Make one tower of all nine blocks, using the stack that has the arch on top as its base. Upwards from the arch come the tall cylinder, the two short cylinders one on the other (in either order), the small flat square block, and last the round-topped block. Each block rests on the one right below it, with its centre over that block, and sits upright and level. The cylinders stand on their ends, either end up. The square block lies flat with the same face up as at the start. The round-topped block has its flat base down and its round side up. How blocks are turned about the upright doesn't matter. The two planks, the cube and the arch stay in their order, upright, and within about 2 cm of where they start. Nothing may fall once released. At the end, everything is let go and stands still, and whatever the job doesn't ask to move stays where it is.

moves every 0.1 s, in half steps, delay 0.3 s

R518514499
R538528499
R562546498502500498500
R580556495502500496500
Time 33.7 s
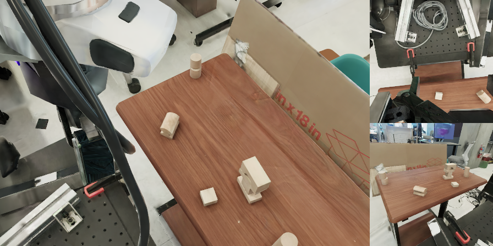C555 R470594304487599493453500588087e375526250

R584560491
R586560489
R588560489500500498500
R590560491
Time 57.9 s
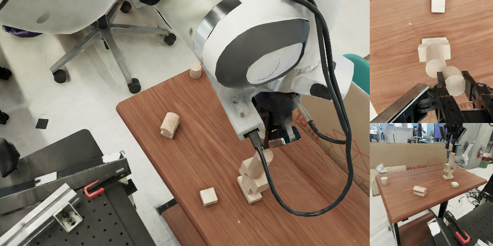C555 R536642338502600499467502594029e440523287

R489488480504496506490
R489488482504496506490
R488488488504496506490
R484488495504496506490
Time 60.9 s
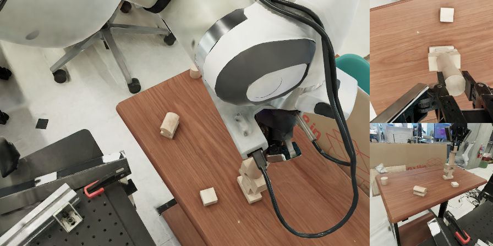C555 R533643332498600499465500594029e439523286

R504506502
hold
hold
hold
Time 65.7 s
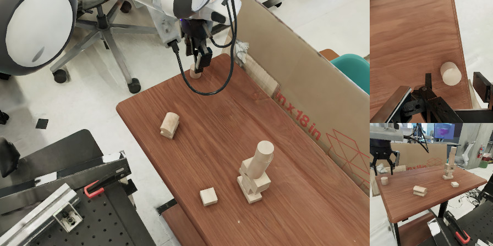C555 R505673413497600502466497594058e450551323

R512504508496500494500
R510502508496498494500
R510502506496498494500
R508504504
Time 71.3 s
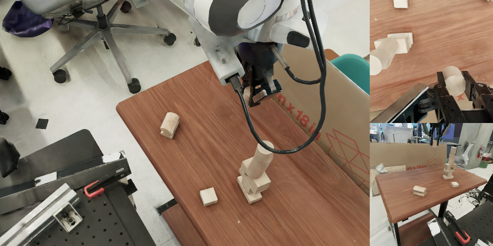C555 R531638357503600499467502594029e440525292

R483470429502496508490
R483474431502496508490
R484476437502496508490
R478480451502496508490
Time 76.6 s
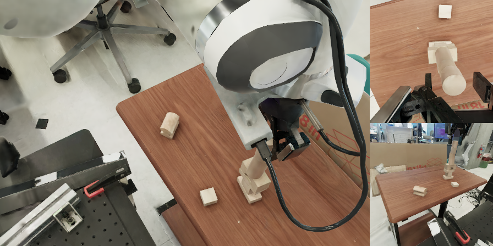C555 R535637333500600501465499594058e436521284

R429554481
R431564483
R435570482498506500500
R449548486
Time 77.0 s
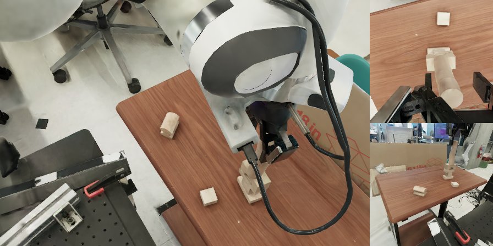C555 R529639332499600501466499594058e434521283

R456550490
R460556491
R458570492
R466558495500504498500
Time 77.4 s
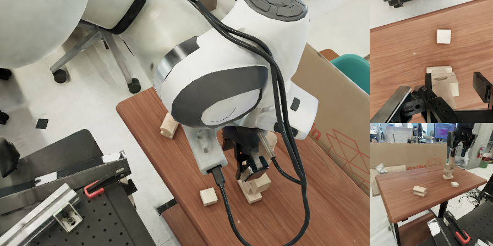C555 R521651330498600500468499595058e434520283

R472566497
R478566499
R480566501
R482560501
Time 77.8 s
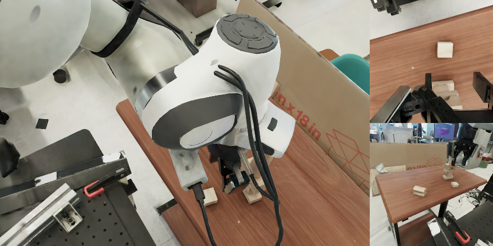C555 R515660328499600501468499595058e435521284

R488552504
R492542504498504500500
R496534506
R496528506
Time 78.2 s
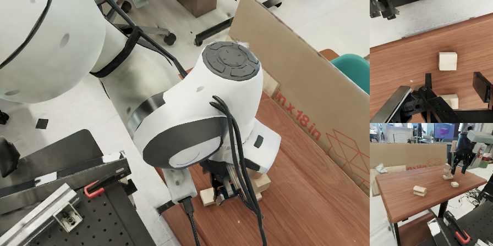C555 R513669327500600501469499595058e439523286

R498524506
R498522506
R498522506
R498522506
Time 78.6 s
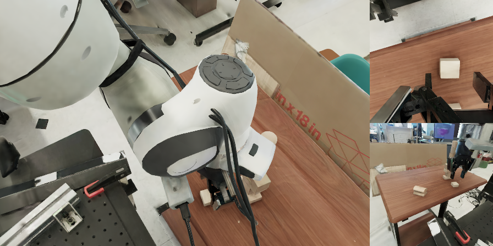C555 R512674327499600501470499595058e442525288

R498516506
R500510506
R500506506
R500502508
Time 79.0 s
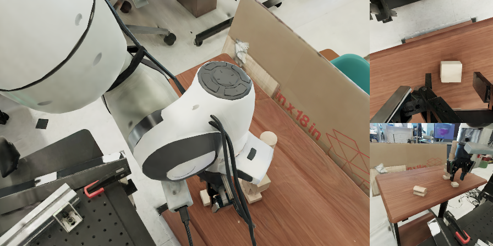C555 R512677327499600500470499595058e444526289

R500502508
R500502508
R500502506
R502500502
R504500500
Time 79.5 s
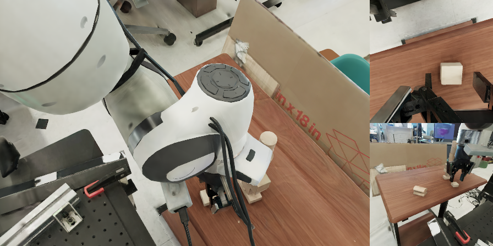C555 R512678327499600500470499595058e444526290

R506500498
R506500498
R506500498
hold
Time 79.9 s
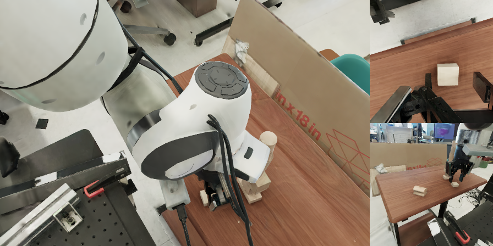C555 R511678328499600500470500595058e444526290

hold
hold
hold
hold
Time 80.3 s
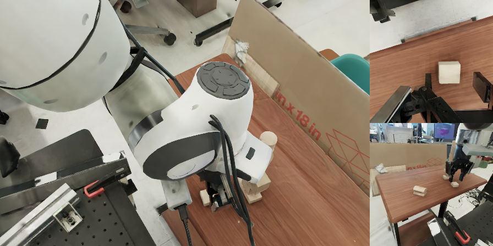C555 R512678328500600500471500596058e445527291

R500508500
R502516500
R502522500
R504526502
R502524500
R500522500
R500514500
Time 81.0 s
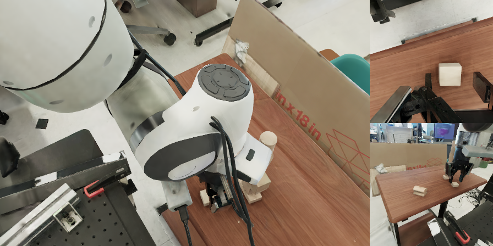C555 R512680328499600500470500596058e446527291

R502506500
hold
hold
hold
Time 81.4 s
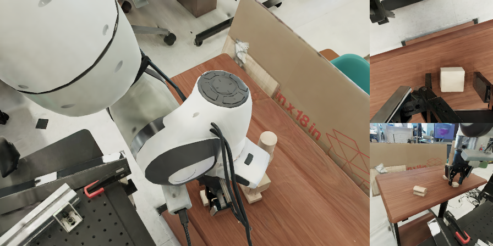C555 R512683328499600499470500596058e448529293

hold
R500500500502500498460
R500500500502500500460
R498502498500500500460
R496502498500500500460
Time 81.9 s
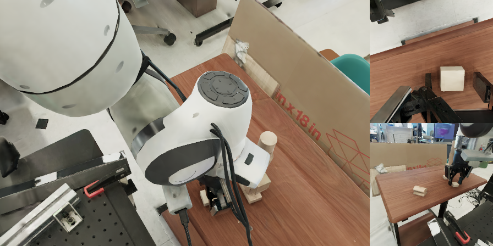C555 R512683328499600500470500596056e448529293

R496480498500500500464
R498458498500500500470
R498418498500492500470
R496382498500486502470
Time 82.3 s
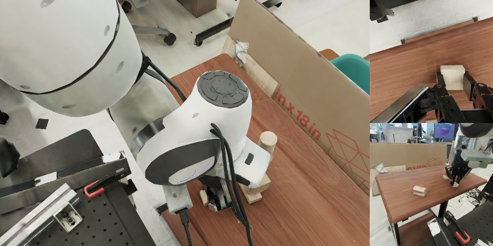C555 R512683328500600500470500596029e448529293

R494350494500478502490
R494334492498472502490
R496328492498470502490
R500330490498470502490
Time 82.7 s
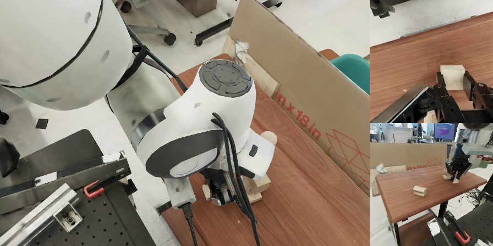C555 R514672329501600501466499594029e441525289

R508336490498468502490
R516342491496468502490
R530350495496468502490
R544356498496468502490
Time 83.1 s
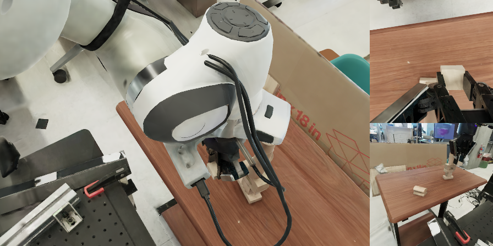C555 R515652330501600502455499589029e430519282

R558390500494472502490
R562424502494476504490
R558454500494480504490
R554474502494484504490
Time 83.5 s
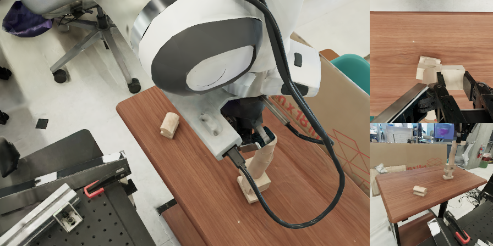C555 R522628331502600503441499581029e424517277

R544496500494486506490
R534506501494488506490
R524512499494490506490
R520512499496492504490
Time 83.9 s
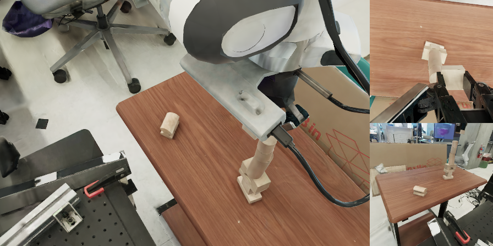C555 R529623332502600502436500577029e426518278

R516508499496492504490
R516506497496492504490
R518506499498492502490
R516504497498494502490
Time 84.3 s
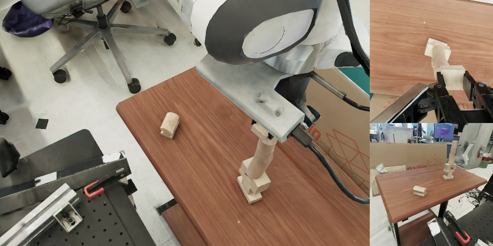C555 R532626333501600501433500574029e431519281

R514500497
R512496498
R510494500
R508494500
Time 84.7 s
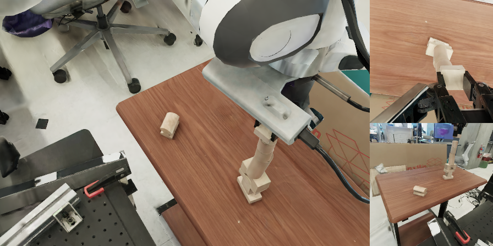C555 R533627333500600501431500573029e432520282

R506494498
R504494498
R502496498
hold
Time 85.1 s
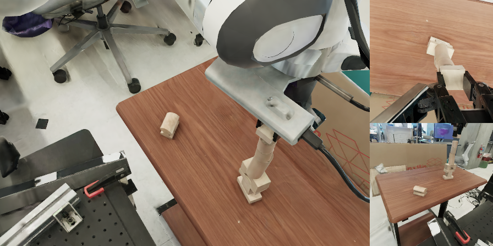C555 R534627333500600501431500572029e433520282

R496498498
R496500498
hold
hold
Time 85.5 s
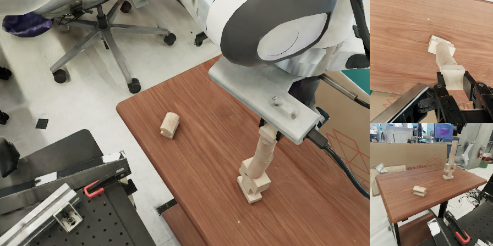C555 R535627333500600501430500572029e433520282

hold
hold
hold
R500506502
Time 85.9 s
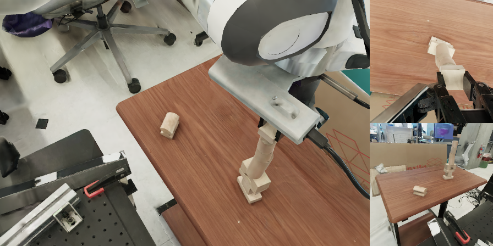C555 R535627333500600500430500572029e434520282

R502510502
R502514504
R502518504
R504518504
R504516504
R506512506
R506508506
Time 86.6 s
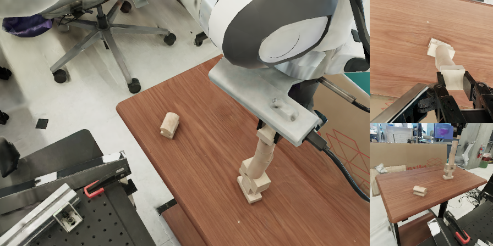C555 R534629333498600499430499572029e434521283

R506504506
R508502506
R508502506
R508502506
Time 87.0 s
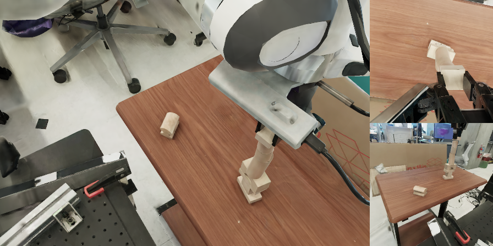C555 R534630332498600499430499572029e435521283

R506504506
R502504504
R498504502
R496502500
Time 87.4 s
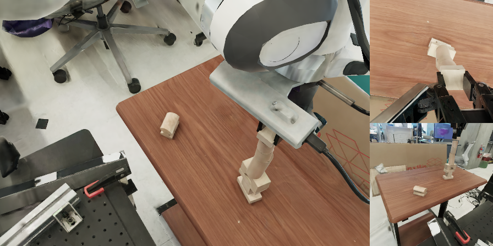C555 R535630333499600500430499572029e435521283

R494502500
R494502500
R494500500
R496498500
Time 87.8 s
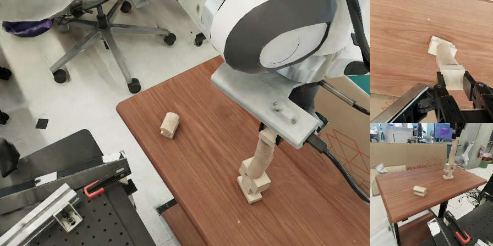C555 R536630333500600500430500572029e435521283

R496498500
R498496498
R498496498
R498496498500500500528
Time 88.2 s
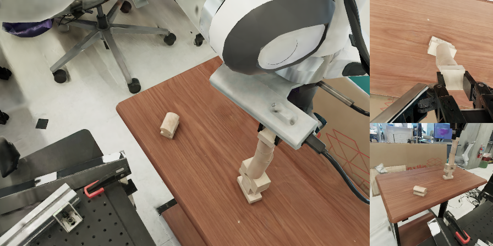C555 R535631333500600500430500571029e435521283

R498496498500500500528
R498496498500500500528
R498498498500500500521
R492476502500500500513
R488454506
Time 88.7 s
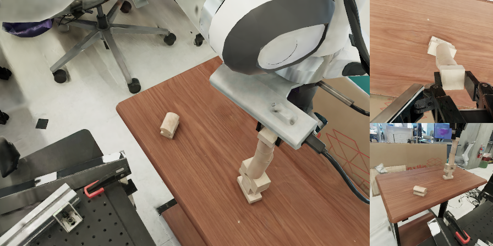C555 R535631333500600500430500571041e435521283

R469442523500496500500
R447438538498490502500
R436444546498488504500
R426458553496486504500
